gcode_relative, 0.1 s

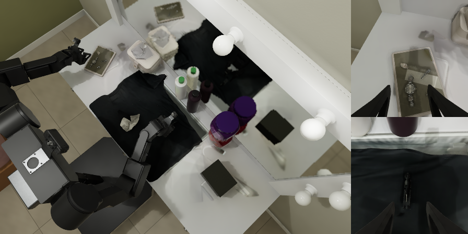R 505 -106 69, 52 -3 -86, -4 -100 1, 44. L 408 532 132, 72 19 -67, 25 -97 -1, 52. Camera 301 -384 1367, 19 22 -96, 75 -66 0

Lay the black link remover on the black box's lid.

T1 G91 G1 X0.0 Y-0.2 Z1.0 A0.0 B0.0 C0.0 S43.3
T2 G91 G1 X0.0 Y0.0 Z0.0 A0.0 B0.0 C0.0 S51.7
